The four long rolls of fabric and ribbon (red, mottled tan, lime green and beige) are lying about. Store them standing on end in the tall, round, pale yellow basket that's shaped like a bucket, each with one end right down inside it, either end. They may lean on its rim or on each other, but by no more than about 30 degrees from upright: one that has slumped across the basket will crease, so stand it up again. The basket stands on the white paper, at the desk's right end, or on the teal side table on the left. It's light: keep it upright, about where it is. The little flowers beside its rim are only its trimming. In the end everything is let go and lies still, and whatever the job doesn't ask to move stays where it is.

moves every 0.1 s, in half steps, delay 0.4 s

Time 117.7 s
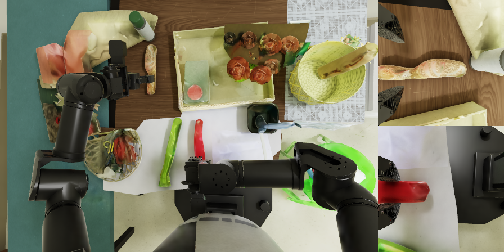C581 R477725214495600498400495495033e564641215 L418715304502594533600500494076e400628213

R507470512496512508500
R505472512496512508500
R506472510496510508500
R508472510496510508500
R507472512496512508500
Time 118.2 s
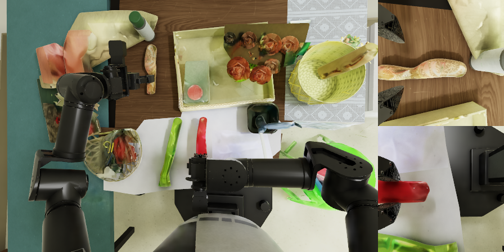C581 R479719216490599495400491503033e570639215 L418715304502594533600500494076e400628213

R509474512496512508500
R509474512498512508500
R509474512498512508500
R508474510496510508500
R507476512496510508500
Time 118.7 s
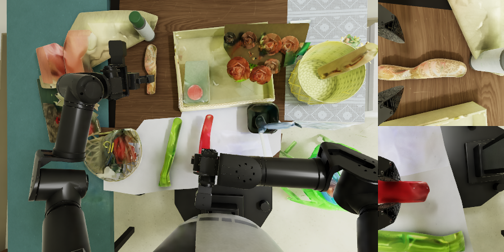C581 R481712219484598492402485513033e577638214 L418715304502594533600500494076e400628213

R509476514496512508500
R511476515496512508500
R511474517498512508500
R511474517498512508500
R509476512496510508500
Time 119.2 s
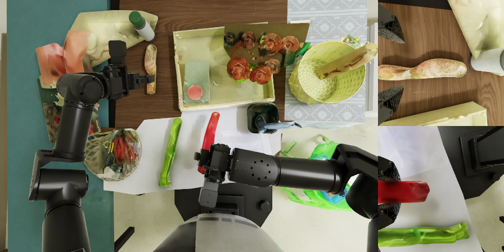C581 R484707222477597491405479523033e584637212 L418715304502594533600500494076e400628213

R511478515496510508500
R511478517498512508500
R513476517498512506500
R513476515496510506500
R513476517498512508500
